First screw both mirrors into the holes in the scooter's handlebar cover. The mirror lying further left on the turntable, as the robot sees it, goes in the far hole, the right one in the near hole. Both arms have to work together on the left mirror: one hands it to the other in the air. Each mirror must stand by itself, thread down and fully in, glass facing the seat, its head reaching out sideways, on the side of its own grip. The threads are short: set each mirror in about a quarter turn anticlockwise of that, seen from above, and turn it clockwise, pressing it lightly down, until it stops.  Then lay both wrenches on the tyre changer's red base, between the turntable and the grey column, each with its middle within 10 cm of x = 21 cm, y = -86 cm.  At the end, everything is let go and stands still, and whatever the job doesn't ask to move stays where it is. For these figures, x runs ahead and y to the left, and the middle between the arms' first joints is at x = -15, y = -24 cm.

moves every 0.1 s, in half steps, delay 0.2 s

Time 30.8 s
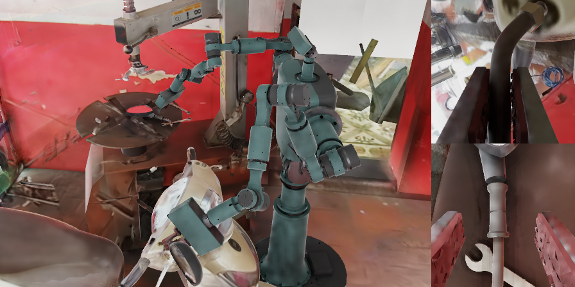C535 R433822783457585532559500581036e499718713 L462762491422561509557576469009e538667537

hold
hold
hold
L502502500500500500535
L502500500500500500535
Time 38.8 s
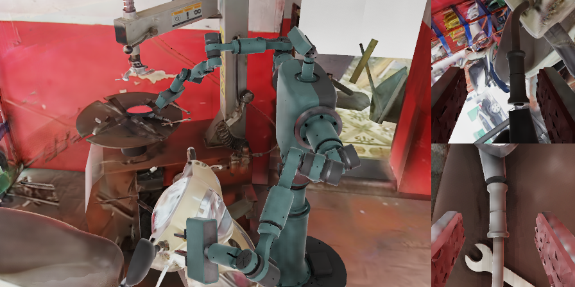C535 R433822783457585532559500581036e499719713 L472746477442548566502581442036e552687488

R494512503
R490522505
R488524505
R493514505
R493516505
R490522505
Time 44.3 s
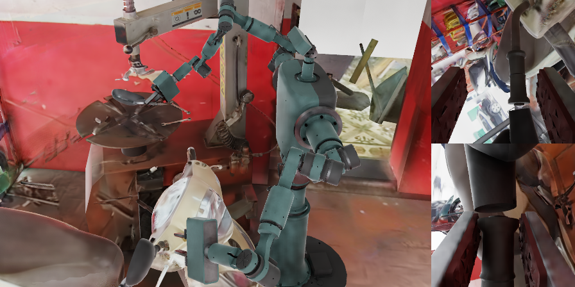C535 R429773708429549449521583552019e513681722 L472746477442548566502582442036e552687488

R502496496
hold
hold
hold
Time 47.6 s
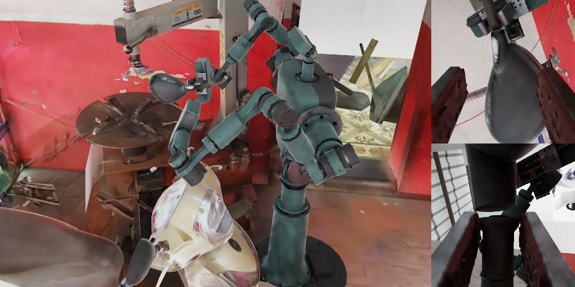C535 R484704619486477404506597476019e544670695 L484706600517496598463593510036e534672542

L572512591514524483500e494514568
L542508550507514489500e497510540
L515504517502504496500e499504514
hold
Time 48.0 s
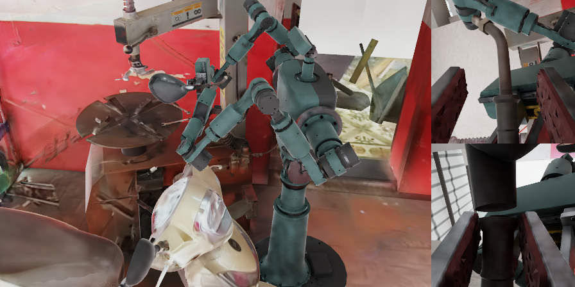C535 R484704619486477404506597476019e544670695 L500708622534482592479594526036e532675557

hold
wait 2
L500492522e503500510
L503480562502502498500e507500531
L506480569502504496500e509502535
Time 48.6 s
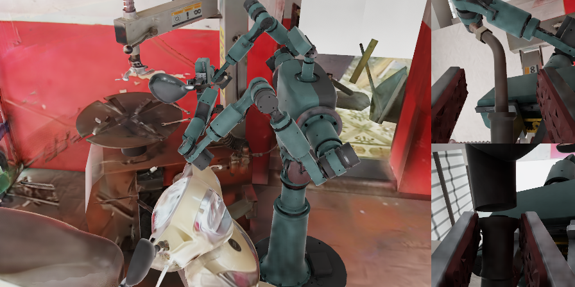C535 R484704619486477404506597476019e544670695 L500707624534481592479594527036e532675560

L503490534e504502518
L499498508
hold
hold
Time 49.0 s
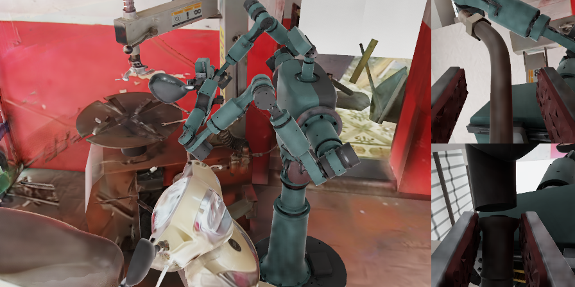C535 R484704619486477404506597476019e544670695 L501705633535480591481594528036e533675564

hold
L500500500500500500464
L500500500500500500464
L500500500500500500480
L500500500500500502491
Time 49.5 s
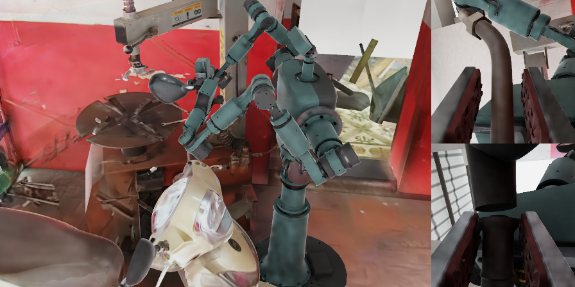C535 R485704619486477404505597476019e544670695 L501705633535480591482594528009e533675564

L500500500500500502491
L500500500500500500491
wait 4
R500500500500500500518
R500500500500500500518
R500500500500500500511
hold
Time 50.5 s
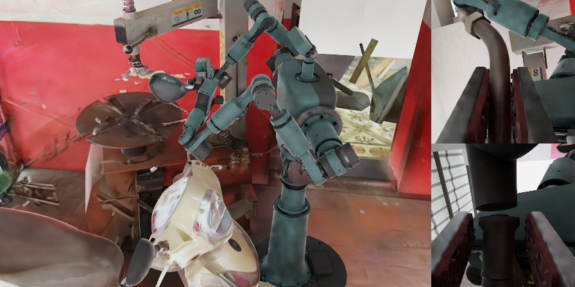C535 R485704619486477404505597476036e544669695 L500705633535480592482594527009e533675564

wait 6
R502506522e493500505
R508518565e486496517
R510518571e484496519
R503508532e491498509
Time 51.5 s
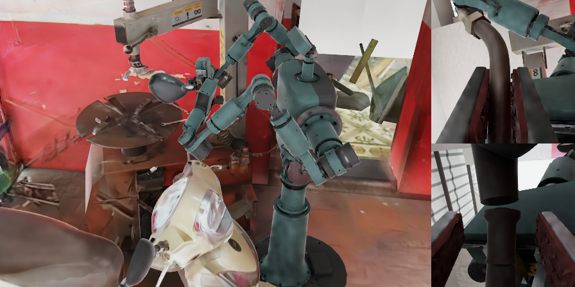C535 R486706626486476404505597475036e544669696 L500705633535480592482594527009e533675564

R499502506
hold
hold
hold
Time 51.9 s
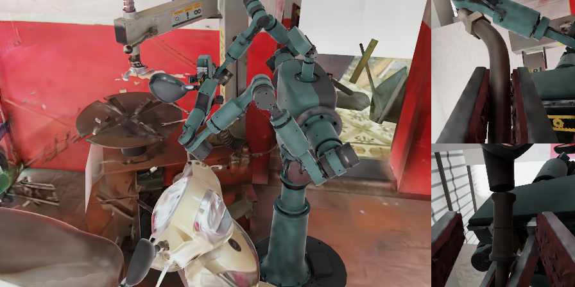C535 R486707631485476404505597476036e541669699 L500705633535480592482594527009e533675564

R481518514504506498500e492504503
R427572556517526493500e469512511
R373640617533548485500e444522521
R356694680548562478500e427534528
R373726732559566473500e419544533
R437632643534538483500e452528522
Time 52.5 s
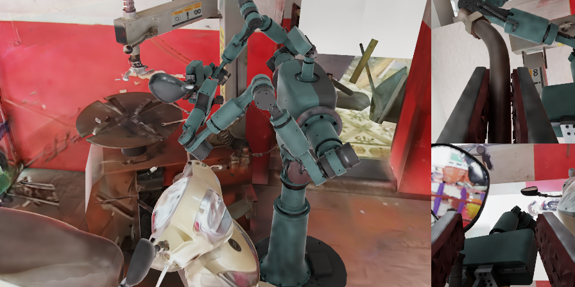C535 R463734655454502411509600497036e533673702 L500705633535480592482594527009e533675564

R466626654534536481500e456530522
R474676729551548472500e439544531
R499656721547544472500e445544531
R512590636530526483500e468526517
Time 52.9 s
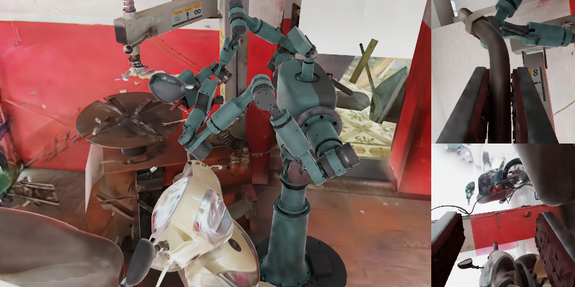C535 R451770698431538439530592524036e521680707 L500705633535480592482594527009e533675564

R508532551511510493500e490510505
R503504508
hold
hold
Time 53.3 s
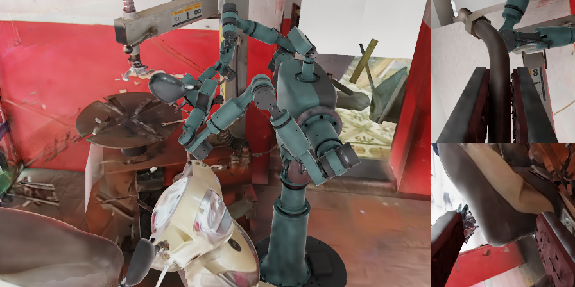C535 R453781716428551453540586532036e514685710 L500705633535480592482594527009e533675564

hold
R496518520506502497500e492510501
R489564577523508488500e474534504
R489612650544514478500e453568506
R500640709561518469500e443596509
R516638748571518466500e442616515
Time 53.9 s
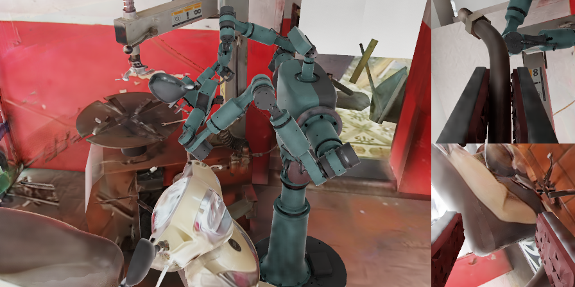C535 R451795733431565468550575544036e509694711 L500705633535480592482594527009e533675564

R531614766577514465500e448630518
R538580758577510465500e462630519
R535544718569504468500e476616518
R526518663554502477500e487592513
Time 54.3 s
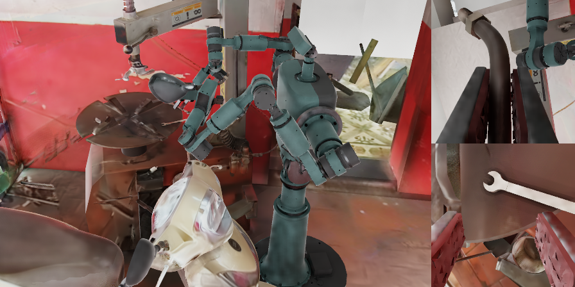C535 R456819789450585519570526566036e500717714 L500705633535480592482594527009e533675564

R514504594531500487500e495556510
R505500533510500495500e498520504
R502500504
hold
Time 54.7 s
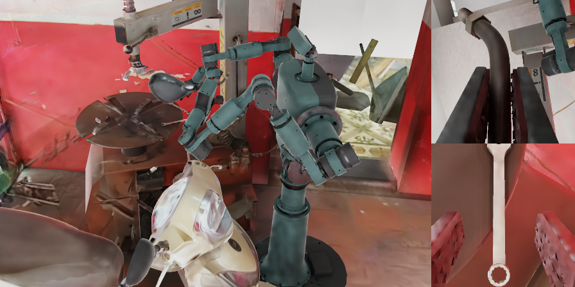C535 R460821812460582542572500569036e497732717 L500705633535480592482594527009e533675564

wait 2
L504500502496502502492e504496500
L515502509484506503492e518484506
L527504516467510505492e535470511
L530508519451510512492e551460514
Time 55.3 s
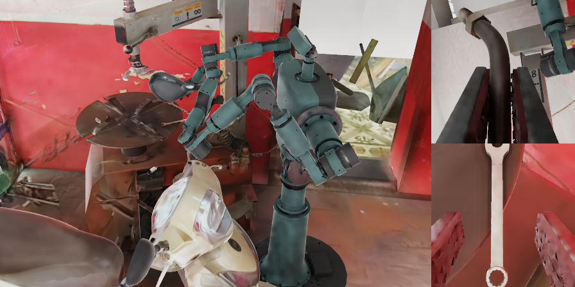C535 R460821812460582542572499569036e497732717 L502706633537486592482596522009e536673565

L529512515438506517492e567452518
L522516504428500520492e580450521
L505516486421488525492e590452524
L485506469419474533492e602454525
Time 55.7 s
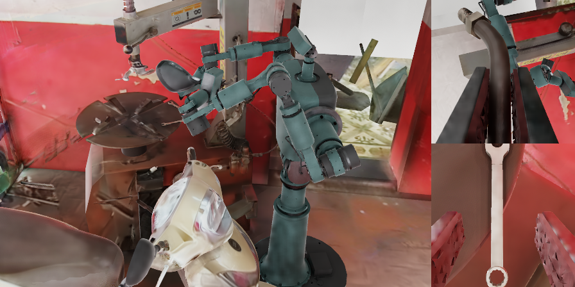C535 R460821812460582542572499569036e497732717 L507709636540532586473594478009e549664569

L466486453422464539492e606462525
L453464440432454546492e606472527
L446438431441448551492e606480525
L450412427453448552492e596490522
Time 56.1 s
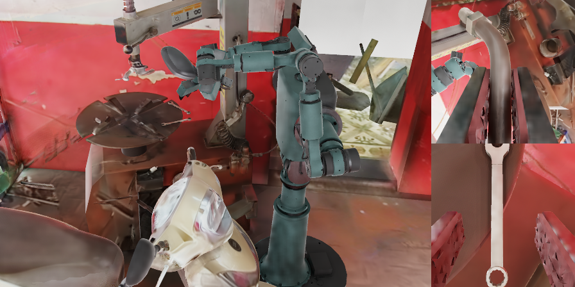C535 R460821812460582542572499569036e497732717 L501707625503582557467555423009e570657574

L460402432466452549492e584496521
L471404441474460544492e569500518
L484420456483470535492e551502513
L494450475492482521492e532502507
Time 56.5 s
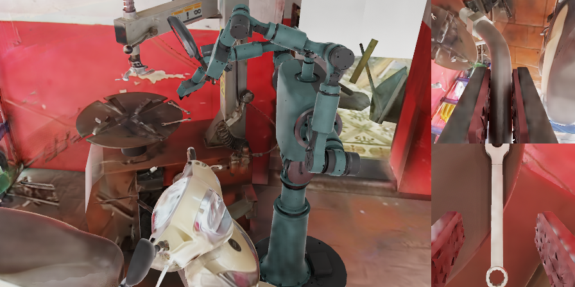C535 R460821812460582542572499569036e497732717 L492687611457587525486521403009e587655578

L499480492497494508492e512500503
L498496498
hold
hold
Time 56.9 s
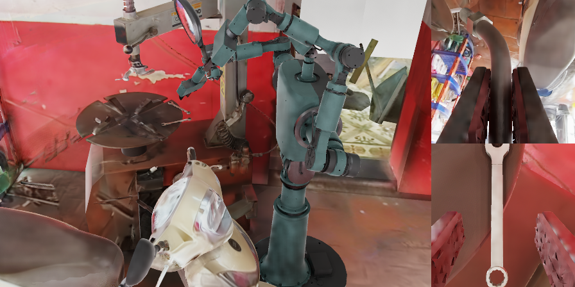C535 R460821812460582542572499569036e497732717 L491681608448583519491516402009e592655579

hold
L496514498498496498492e496502504
L491552489491488489492e481504508
L486596477482478478492e463508515
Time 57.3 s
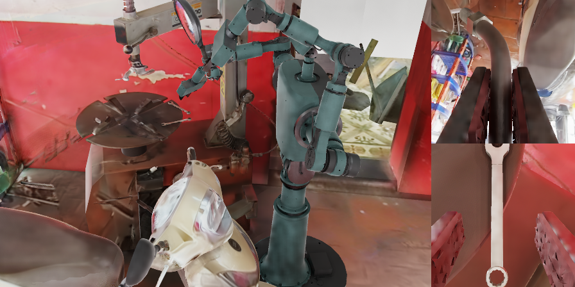C535 R460821812460582542572499569036e497732717 L491682607448583517493516402009e591655580

L485628465472470471492e444514521
L490648455464466471492e433520526
L497652448458464472492e429526530
L503642444454466476492e427532530
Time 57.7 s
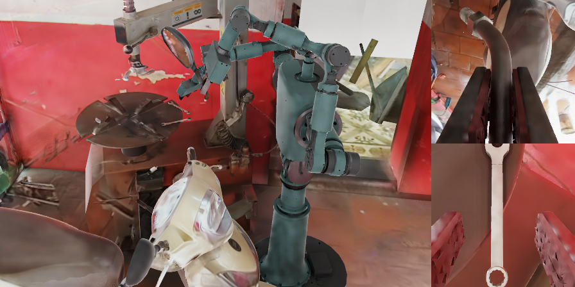C535 R460821812460582542572499569036e497732717 L488708600464593490516496401009e582658584

L507626448453474484492e433534528
L508606455457480490492e442534525
L507582462462486495492e450532522
L506558474472492498492e462526517
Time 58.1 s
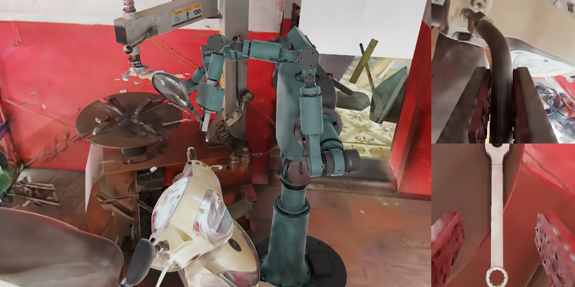C535 R460821812460582542572499569036e497732717 L489735589482586453534460415009e569664589

L503532486484496499492e479516510
L500512496e492508505
hold
hold
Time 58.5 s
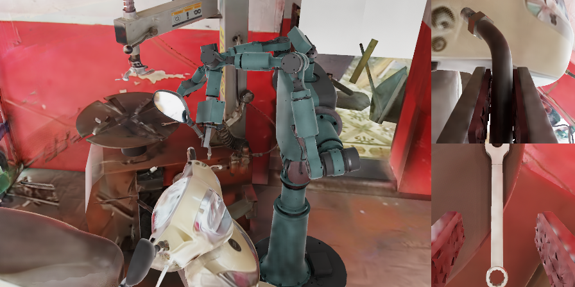C535 R460821812460582542572499569036e497732717 L490743585485579441536448422009e563669592

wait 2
L492504503
L483508507500500502492
L486516505500500504492
L492520503
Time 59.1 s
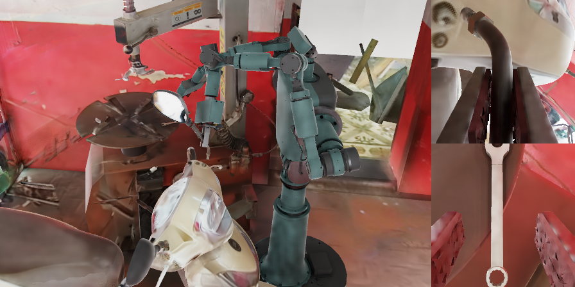C535 R460821812460582542572499569036e497732717 L488744586485579441537449422009e562669593

L494512501
L496510502
L498514502
L500514500
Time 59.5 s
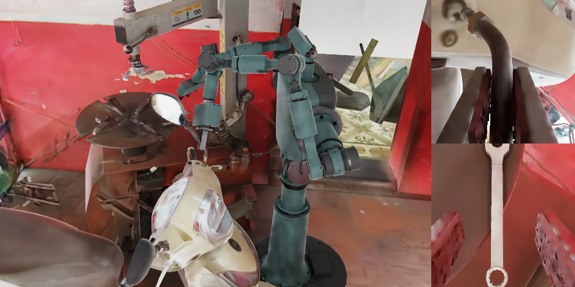C535 R460821812460582542572499569036e497732717 L487747586484579441537449422009e560671594

L498514500
L498508500
L500506500
L500510500
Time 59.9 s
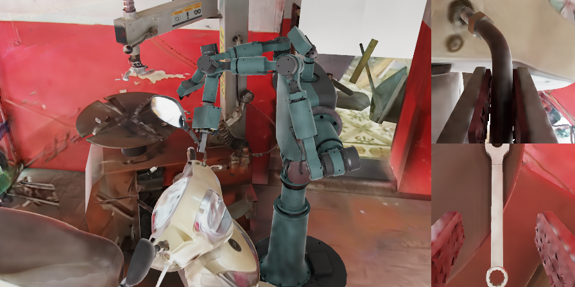C535 R460821812460582542572499569036e497732717 L486749586483579440537449422009e560672594

L500510500
L498508500
L498508500
L500506500
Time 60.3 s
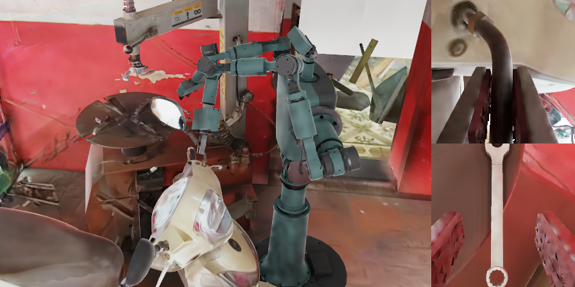C535 R460821812460582542572499569036e497732717 L486751586483579441537449422009e560672595

L500504502498514502492
L499502506498528502492
L499500508498532502492
L501500506496530502492
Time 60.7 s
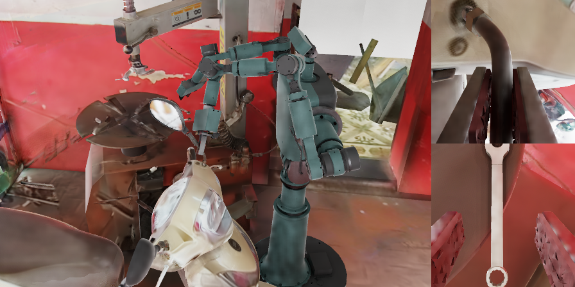C535 R460821812460582542572499569036e497732717 L485751587476577441530448420009e562671594

L500498504498518500492
L500498504498516500492
L502500504498524500492
L502500504498520502492
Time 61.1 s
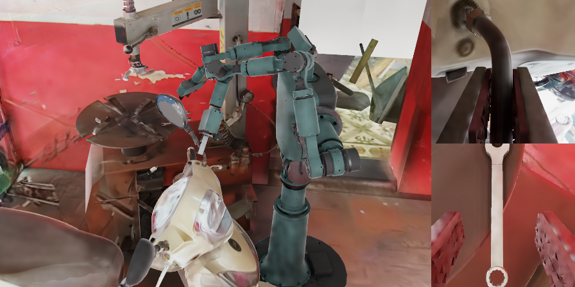C535 R460821812460582542572499569036e497732717 L485751588466576444515446417009e567667592

L502500504498520502492
L502500504498526500492
L502498502498518500492
L502500502498520502492
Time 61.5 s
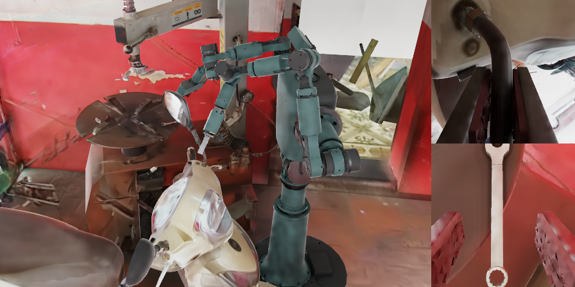C535 R460821812460582542572499569036e497732717 L486752589456575450500445417009e571663588

L502500504496528502492
L502498504498518500492
L502498502498518500492
L502500502496526500492
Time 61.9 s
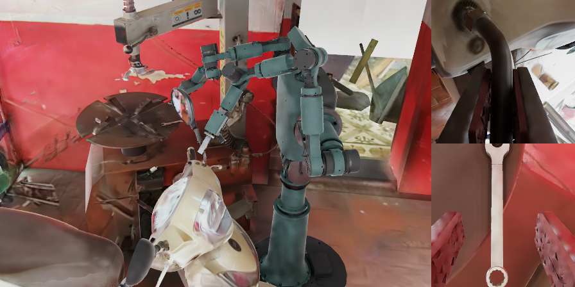C535 R460821812460582542572499569036e497732717 L486752589449574456488443419009e575660584

L502500502498520500492
L502500500500508500492
hold
hold
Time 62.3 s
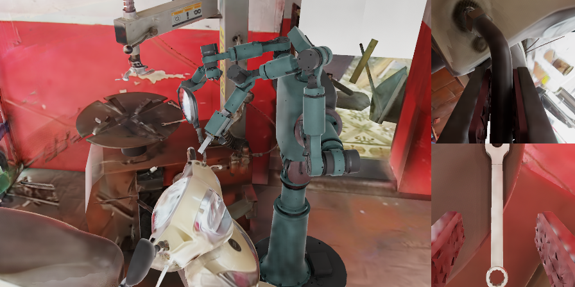C535 R460821812460582542572499569036e497732717 L486752590443573462478442421009e576658581

hold
L500500500500500500535
L500500500500500500535
L500500500500500500523
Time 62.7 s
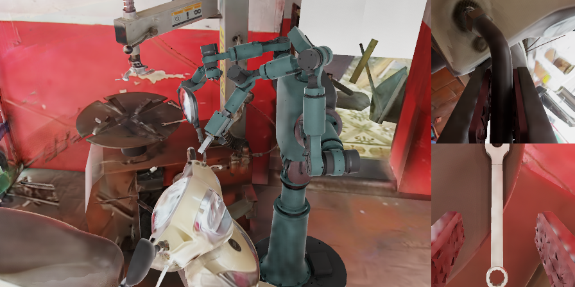C535 R460821812460582542572499569036e497732717 L486752590443573462478442421020e577658580

L500500500500500500505
hold
hold
hold
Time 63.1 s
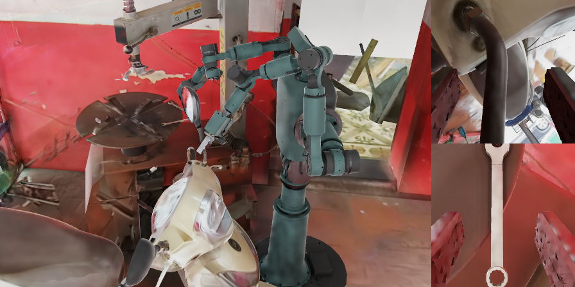C535 R460821812460582542572499569036e497732717 L486752590443573462478442421043e576658581

L497492508498496500500
L495482516496494500500
L495482516496496498500
L493482515498494498500
L493480515498494500500
L495482516496494500500
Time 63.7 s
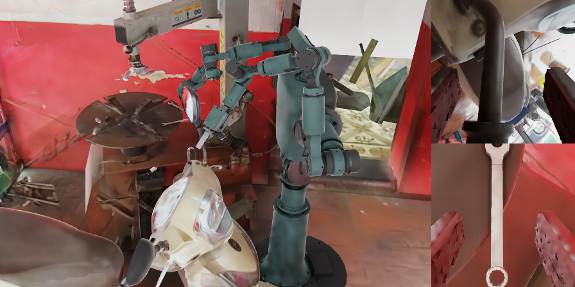C535 R460821812460582542572499569036e497732717 L485747593446573458481441422043e575660583

L495482516496494498500
L494482518498494498500
L495482516498494498500
L497492508
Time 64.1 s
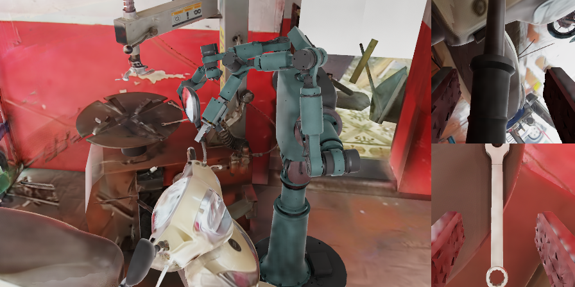C535 R460821812460582542572499569036e497732717 L484743597448572454484439422043e573662586

hold
hold
hold
hold
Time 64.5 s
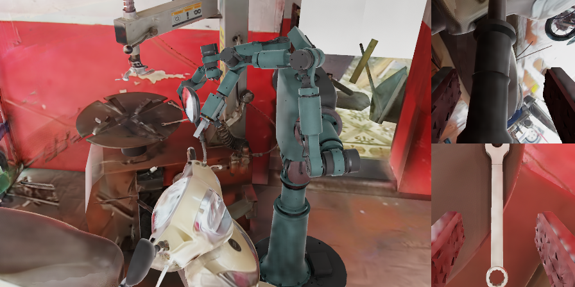C535 R460821812460582542572499569036e497732717 L483741598449572453485439422043e572663587

L498498498500500500483
L498496496500500500483
L500498496500500500467
L500498498500500500471
L498498500500500500482
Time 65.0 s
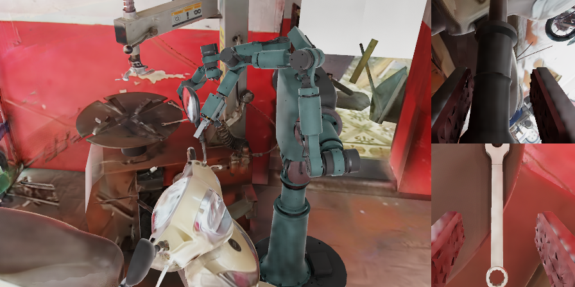C535 R460821812460582542572499569036e497732717 L483742598449572453484439422019e572663587

L500500500500500500481
L500500500500500500481
L506500501500516500490
L512500503502532500490
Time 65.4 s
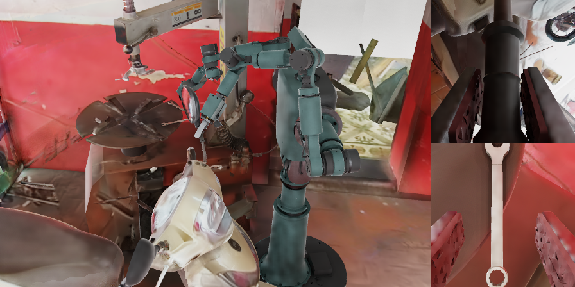C535 R460821812460582542572499569036e497732717 L483742598449573453484439422019e573661585

L514498505500536502490
L515498507496536502490
L515500507494534499490
L516502505496534500490
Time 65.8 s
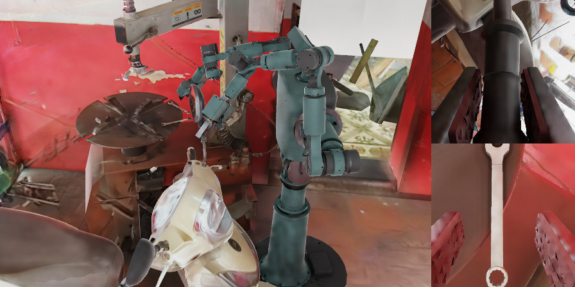C535 R460821812460582542572499569036e497732717 L485742599438572468466438429019e578657577

L514500503496530502490
L512500501496524502490
L510500501496522500490
L508500501496520500490
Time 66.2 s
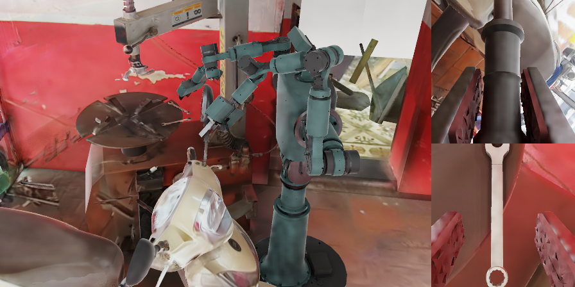C535 R460821812460582542572499569036e497732717 L488742601432570480452436440019e581654569

L508500501496518500490
L508500499496516500490
L506500499498514500490
L506500501498514500490
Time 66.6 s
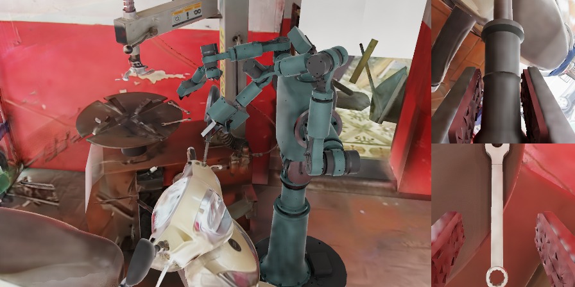C535 R460821812460582542572499569036e497732717 L490742601430570488444436448019e583652563

L506500499496514500490
L506500499496514502490
L504500500498512502490
L504500498498510500490
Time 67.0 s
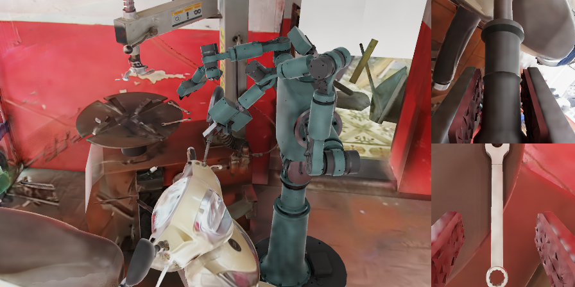C535 R460821812460582542572499569036e497732717 L492742601429570494440435454019e583651559

L504500498496510500490
L504500498496512500490
L502500498496508500490
hold
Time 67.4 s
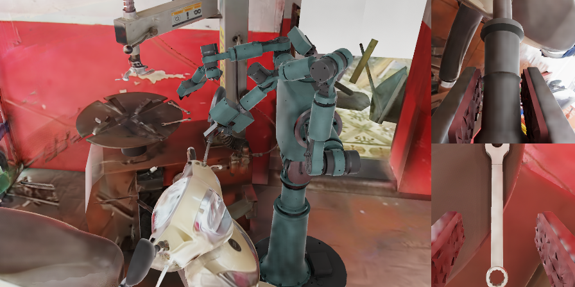C535 R460821812460582542572499569036e497732717 L492742601428570499437435458019e583651556

L500500498496502500517
L500500498498502500517
L500500498500500500510
hold
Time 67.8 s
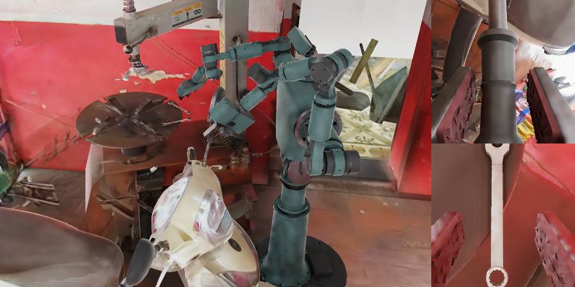C535 R460821812460582542572499569036e497732717 L492742600429570498436434461036e583651555

hold
hold
L510494495
L519490490
L519488488
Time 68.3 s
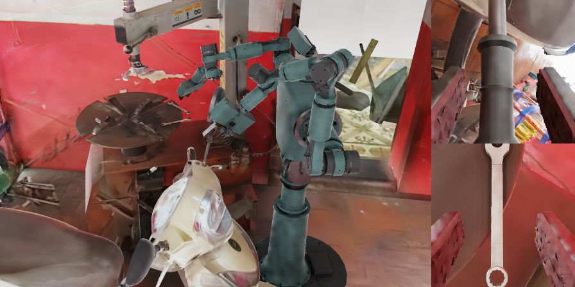C535 R460821812460582542572499569036e497732717 L493742600428570498436434461036e584651553

L519486488
L513490491
L513490491
L519486490
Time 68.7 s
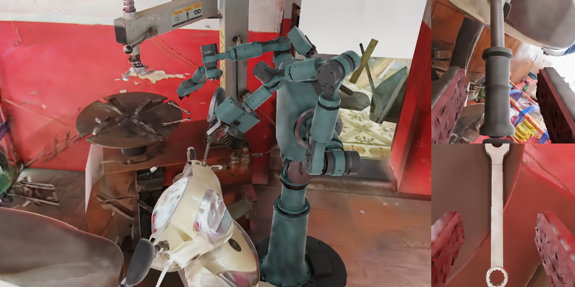C535 R460821812460582542572499569036e497732717 L497739597428570498436434461036e588650549

L519484490
L519484488
L511490493
L510490495
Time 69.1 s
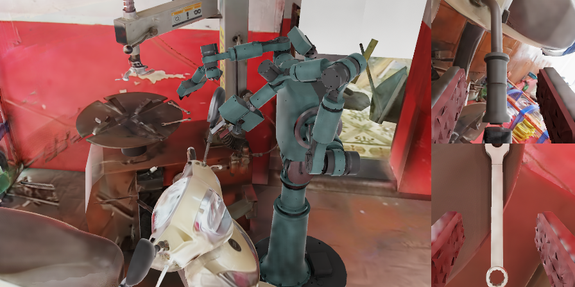C535 R460821812460582542572499569036e497732717 L501736595428570498436434461036e591650545

L517486489
L517482487
L517482489
L513488493
